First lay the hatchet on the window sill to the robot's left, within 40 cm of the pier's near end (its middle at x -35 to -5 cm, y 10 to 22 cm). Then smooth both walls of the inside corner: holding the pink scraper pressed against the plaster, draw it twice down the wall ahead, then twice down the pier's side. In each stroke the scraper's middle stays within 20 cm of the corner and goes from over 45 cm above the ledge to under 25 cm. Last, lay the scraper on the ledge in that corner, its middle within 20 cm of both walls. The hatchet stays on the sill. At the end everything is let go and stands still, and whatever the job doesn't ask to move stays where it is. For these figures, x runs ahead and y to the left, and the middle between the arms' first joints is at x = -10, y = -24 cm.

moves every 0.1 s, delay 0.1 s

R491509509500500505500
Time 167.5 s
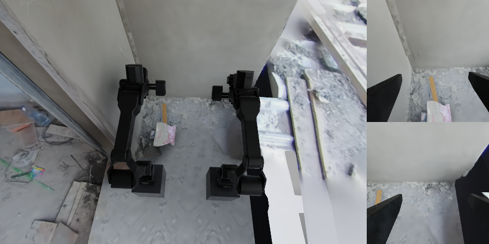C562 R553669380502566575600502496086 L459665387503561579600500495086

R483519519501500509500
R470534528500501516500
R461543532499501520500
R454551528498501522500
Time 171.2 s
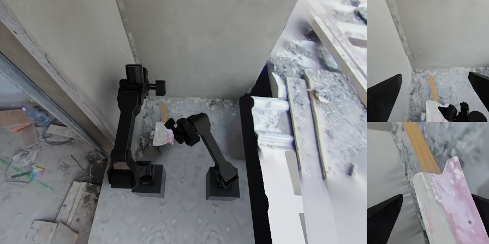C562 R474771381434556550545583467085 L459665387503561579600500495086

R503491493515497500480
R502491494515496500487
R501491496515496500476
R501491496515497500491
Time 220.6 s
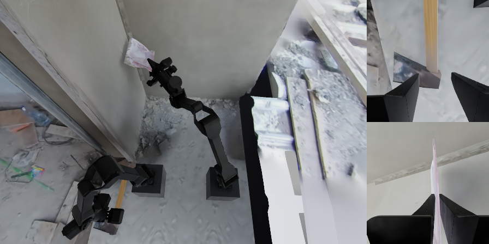C562 R456657421437458565446584502003 L408751255500600501600500491041

R490493502
R488505502
R489513503500500499497
R489516503
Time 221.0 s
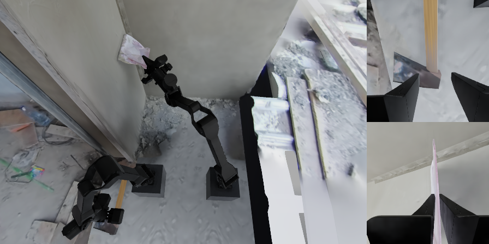C562 R450658422437458566446584502003 L408751255500600501600500491041

R491517503500501498497
R491521502
R493525501499500497496
R496528501499500497495
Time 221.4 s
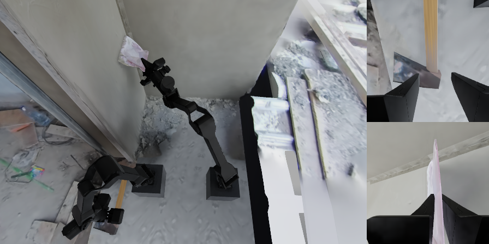C562 R448664423438458566446584503005 L408751255500600501600500491041

R498531500499500496495
R499535501499500496495
R500541501499500495494
R500543500500499495494
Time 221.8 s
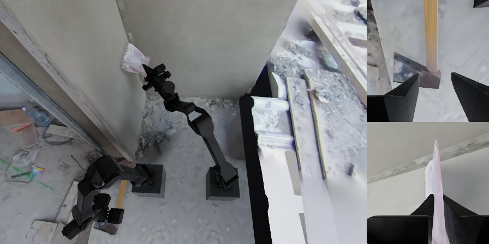C562 R449675423437461567450587503006 L408751255500600501600500491041

R500546500499500495494
R500546501499500495494
R500547500499500494494
R500546500500500495494
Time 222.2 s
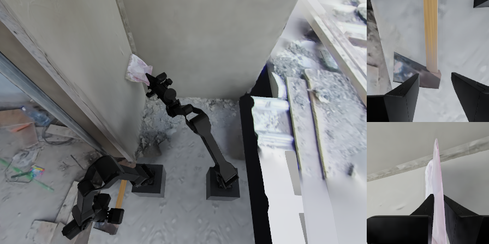C562 R450692423435465567456590503006 L408751255500600501600500491041

R500547500499500495494
R499545500499499495494
R500545500499499494494
R500545500500500495494
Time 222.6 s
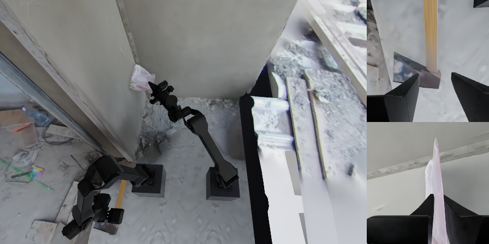C562 R450710423432470567462592502006 L408751255500600501600500491041

R499543500500500495494
R499541500500500495494
R500535499500500496494
R499532499499499497494
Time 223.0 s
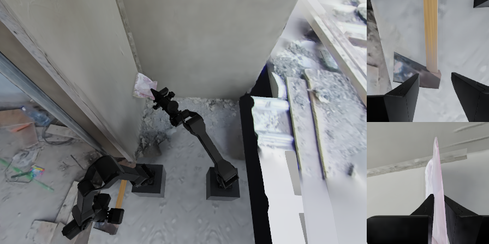C562 R451725423431474568467595503006 L408751255500600501600500491041

R499518499
R499506499
R499502499
R499502499
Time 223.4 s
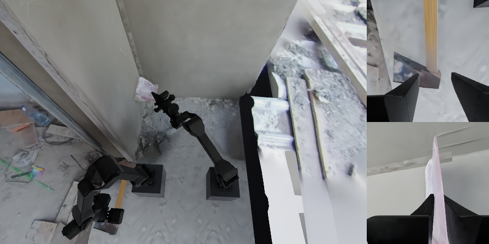C562 R451730423430475567468595502005 L408751255501600501600500491041

R499502499
R499502499
R499502499
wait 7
R512506500498501496495
R524513500496503493495
R529520499491510484496
R529521500487517477500
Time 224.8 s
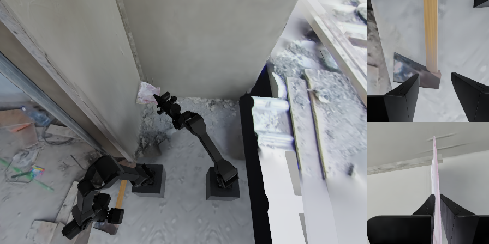C562 R457736421430489571480598496003 L408751255501600501600500491041

R524524498487520469500
R518528494488519465500
R515531492490516464497
R515530493491513466497
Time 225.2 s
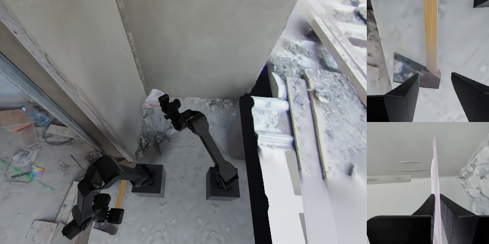C562 R464747418454530583524595480003 L408751255501600501600500491041

R514530494493509470497
R513529495495507474497
R510528497497505481497
R507527499498503487497
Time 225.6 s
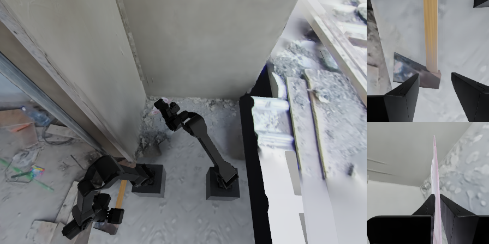C562 R468759414476550583555578469003 L408751255501600501600500491041

R504520500499502494497
R503514502
R502506503
R502500503
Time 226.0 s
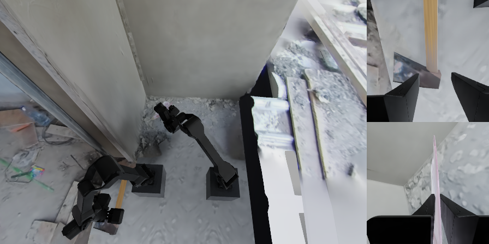C562 R468766414479553582559574468003 L408751255501600501600500491041

R502498502
R502498502
R502498502
R503498503
R502499502
hold
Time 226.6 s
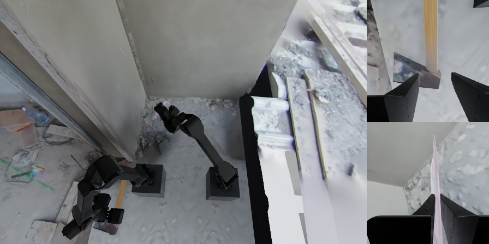C562 R469766414479552583559574468003 L408751255501600501600500491041

hold
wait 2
R500503498498503504514
R501506497496506509514
R503507498495508511530
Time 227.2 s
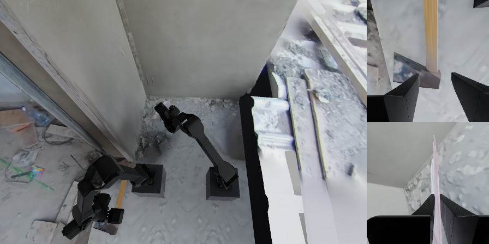C562 R469766414480553583553577464020 L408751255501600501600500491041

R503507499494508511514
R504507501494508511525
R505506502494508512515
R505506503495507512525
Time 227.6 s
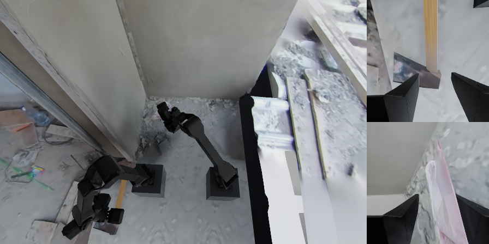C562 R471769414481556581536581453054 L408751255501600501600500491041

R506507503495507511515
R506506504495508512525
R506507504494508512514
R506506495496505507508
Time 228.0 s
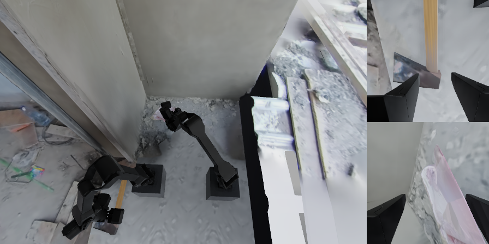C562 R473771416481558579516581444088 L408751255501600501600500491041

R505503486
R505503478
R506501476
R506500476
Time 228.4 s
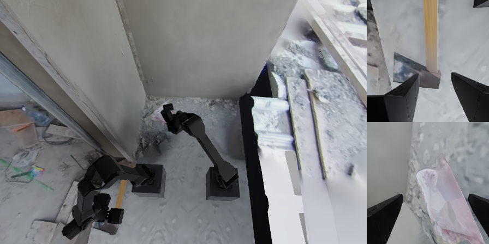C562 R475772409481559579514581443086 L408751255501600501600500491041

R506499476
R507491475
R507484474
R506473476
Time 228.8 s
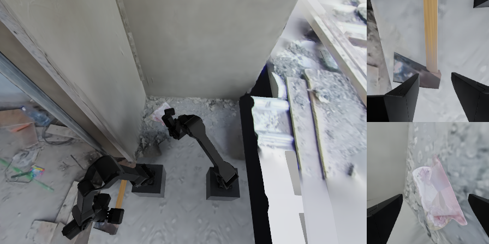C562 R477767399481559579514581443086 L408751255501600501600500491041

R506467477
R506464481
R505465484
R503479491
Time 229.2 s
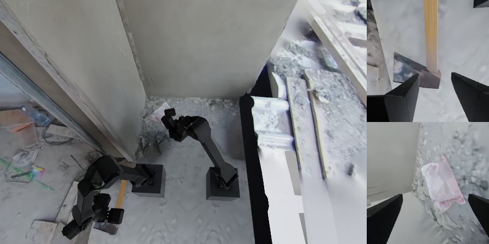C562 R479755393481558579514581443086 L408751255501600501600500491041

R501495496
R500502499
hold
hold
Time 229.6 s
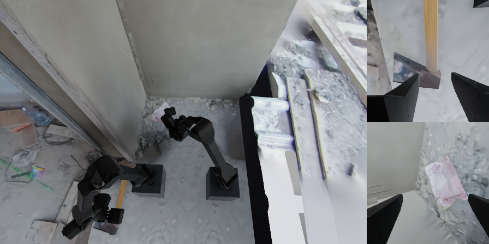C562 R479751391481558579514581443086 L408751255501600501600500491041

R501501499
hold
hold
hold
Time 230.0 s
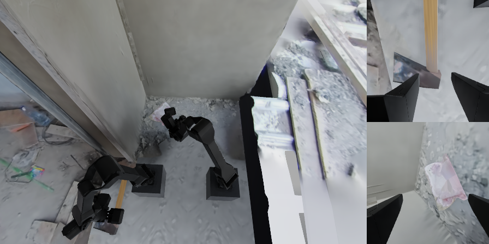C562 R479751391481559579514581443086 L408751255501600501600500491041

hold
hold
hold
hold
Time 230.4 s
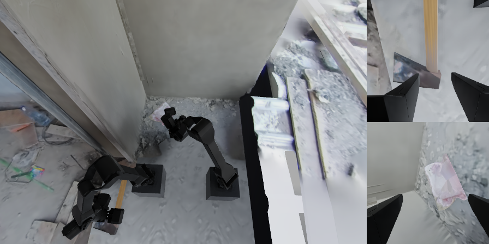C562 R479751391481559579514581443086 L408751255501600501600500491041

hold
hold
hold
